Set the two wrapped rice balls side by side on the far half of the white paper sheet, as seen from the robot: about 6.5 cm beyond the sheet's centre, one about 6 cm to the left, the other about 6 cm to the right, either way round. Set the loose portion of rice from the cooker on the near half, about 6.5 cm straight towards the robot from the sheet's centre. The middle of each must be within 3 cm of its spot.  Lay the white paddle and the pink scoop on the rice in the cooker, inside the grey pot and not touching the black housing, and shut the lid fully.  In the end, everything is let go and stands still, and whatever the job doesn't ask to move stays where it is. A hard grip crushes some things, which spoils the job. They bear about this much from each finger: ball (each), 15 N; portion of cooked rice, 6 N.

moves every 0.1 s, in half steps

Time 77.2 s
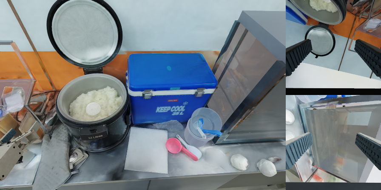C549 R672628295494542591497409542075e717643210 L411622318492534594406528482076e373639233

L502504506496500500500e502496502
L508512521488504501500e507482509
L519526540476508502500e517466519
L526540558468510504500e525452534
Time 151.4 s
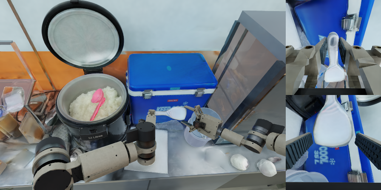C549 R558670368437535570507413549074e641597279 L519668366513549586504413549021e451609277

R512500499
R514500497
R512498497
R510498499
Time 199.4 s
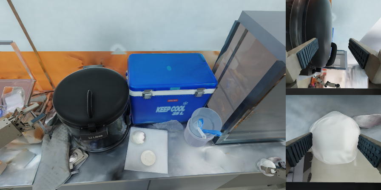C549 R695746329496585552600500508070e685615289 L398648352560505580498400507058e382618241

R500470500500500500491
R500470500500500500495
R502472502500500498495
R502472500500500498495
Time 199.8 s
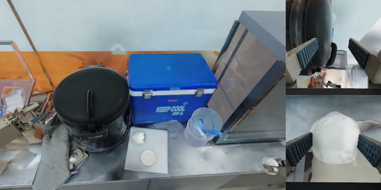C549 R695740329496585552600500508070e681610286 L398648352560505580498400507058e382618241

R500470500500500500505
R500470500
R502484500
R502496500
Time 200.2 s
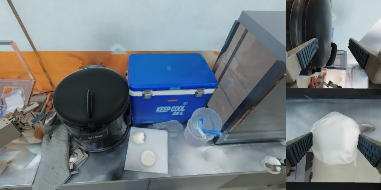C549 R695735329496585552600500508070e677607284 L398648352560505580498400507058e382618241

hold
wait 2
R494498506500498498500e492498503
R477496518500490496500e481496507
R451496532498480494500e471496512
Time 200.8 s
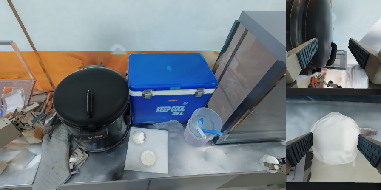C549 R692735331495585552599498513070e674607286 L398648352560505580498400507058e382618241

R425496542498470494500e459494517
R398496550501460492500e448496522
R376500551501452490500e438498523
R354504547501448490500e432500523
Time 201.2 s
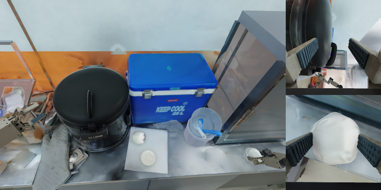C549 R668734342484586549590492544070e662606290 L398648352560505580498400507058e382618241

R335508535501444490500e426502520
R318512520501442490500e424504518
R307514503501442492500e423506516
R301514485500442496500e425510514
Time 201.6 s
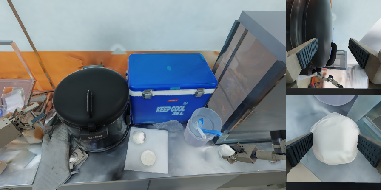C549 R629737345470587540562486577070e647607294 L398648352560505580498400507058e382618241

R306516467502446500500e431514511
R315514452502450502500e435514509
R334512439500454502500e444514504
R352508436500460504500e452512502
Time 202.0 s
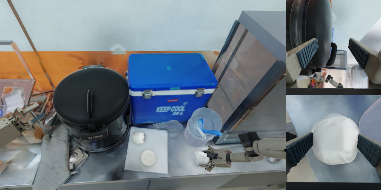C549 R591739334457586527531486594070e634610295 L398648352560505580498400507058e382618241

R380504441500468504500e462512501
R415502451500476504500e472508500
R450500470500488502500e484504499
R483500489e494502500
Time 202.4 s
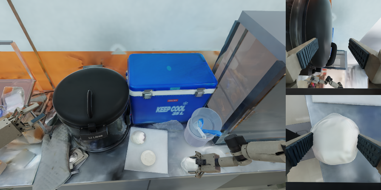C549 R575740326452585521518486597070e629611295 L398648352560505580498400507058e382618241

R496500498
hold
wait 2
R495500508502500500500e502504504
R484500531506504500500e497510510
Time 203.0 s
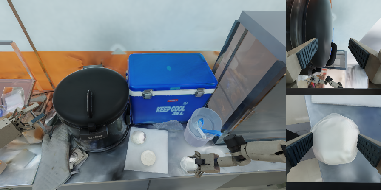C549 R574740328452585522518485597070e628612296 L398648352560505580498400507058e382618241

R469500560510510503500e489518515
R456500581514514503500e482526521
R446498596516518503500e480534525
R436496603516522505500e476540528
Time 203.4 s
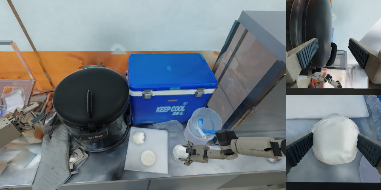C549 R564739347454581537531475592070e625618301 L398648352560505580498400507058e382618241

R432496605513526507500e474548530
R432498597510528507500e474552530
R435500585503532508500e472554528
R437504567495534510500e472556524
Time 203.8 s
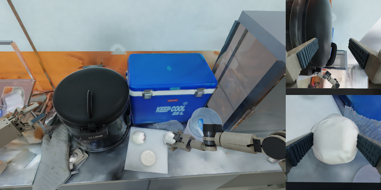C549 R551739368460576552552472581069e619629306 L398648352560505580498400507058e382618241

R442508550489532509500e472556520
R445512534485530511500e473554516
R448514518483526513500e475552512
R452516504479522512500e479548510
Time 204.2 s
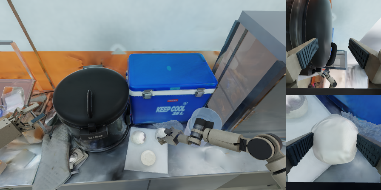C549 R540741375465579551571486569069e614640310 L398648352560505580498400507058e382618241

R458514497479520510500e481544507
R464512493481516509500e484536505
R473508492485510509500e488526503
R485506493492506505500e494514502
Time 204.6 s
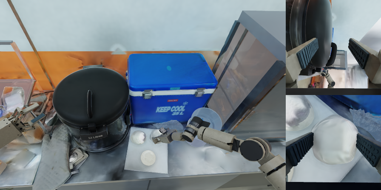C549 R533743374465583544578499563069e611646311 L398648352560505580498400507058e382618241

R494502498e496506500
hold
hold
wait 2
R500506500
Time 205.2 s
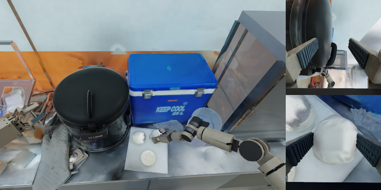C549 R532743373465583544578500562069e610647311 L398648352560505580498400507058e382618241

R500510498
R500510498
R500508500
R500504500500498500514
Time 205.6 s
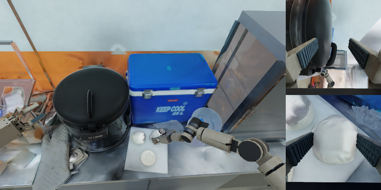C549 R532745373465583544578500562070e610648311 L398648352560505580498400507058e382618241

R500502500500498500507
R500500500500500500505
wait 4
R500498500
R500494500
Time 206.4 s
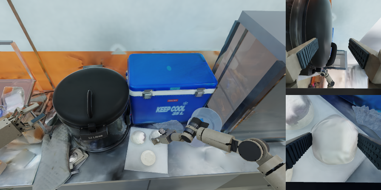C549 R532745373465583544578500563074e610648311 L398648352560505580498400507058e382618241

R500492500
R500492500
R500492500
R500492500
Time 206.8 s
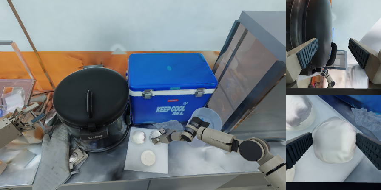C549 R532743373465583544578500563074e611647311 L398648352560505580498400507058e382618241

R500488500
R500486500
R500492500
hold
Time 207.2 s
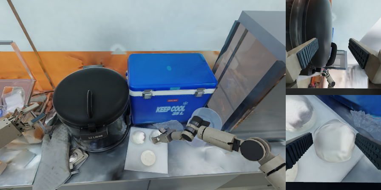C549 R532741373465583544578500563074e611645311 L398648352560505580498400507058e382618241

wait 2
R502488498
R504476496
R504472496
R504474496
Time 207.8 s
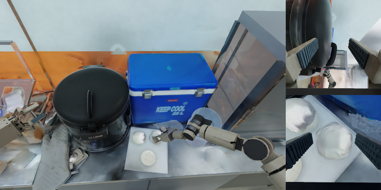C549 R533737372465583544578500563074e612642310 L398648352560505580498400507058e382618241

R502486498
hold
hold
hold
R502494496e502494498
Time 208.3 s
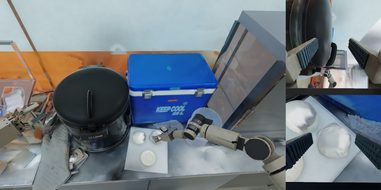C549 R533736372465583544578500563074e613640309 L398648352560505580498400507058e382618241

R513482489e510474495
R526466478e521452490
R535452469e530434480
R539444459e532426472
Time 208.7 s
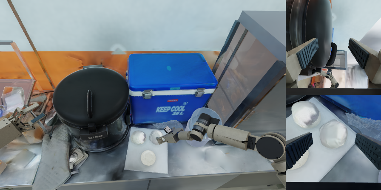C549 R539728366465583543578500563074e617630306 L398648352560505580498400507058e382618241

R542446453e535424467
R540452451e533432464
R533460458e529446468
R520476475e518468479
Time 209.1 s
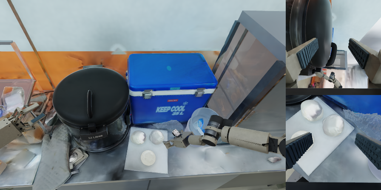C549 R547719356465583544578500563074e623617300 L398648352560505580498400507058e382618241

R509490491e507488492
hold
hold
hold
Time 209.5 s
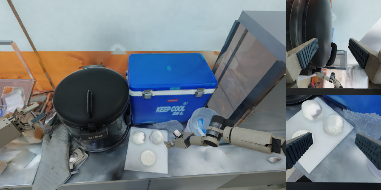C549 R547718356465583544578500563074e624616299 L398648352560505580498400507058e382618241

hold
hold
hold
hold
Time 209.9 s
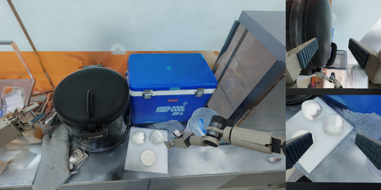C549 R547718356465583544578500563074e624616299 L398648352560505580498400507058e382618241

hold
hold
hold
hold
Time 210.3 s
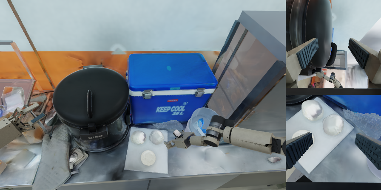C549 R547718356465583544578500563074e624616299 L398648352560505580498400507058e382618241

hold
hold
hold
hold
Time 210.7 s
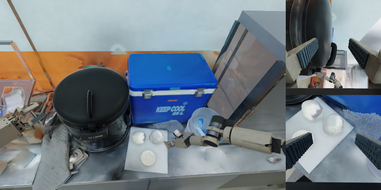C549 R547718356465583544578500563074e624616299 L398648352560505580498400507058e382618241

done
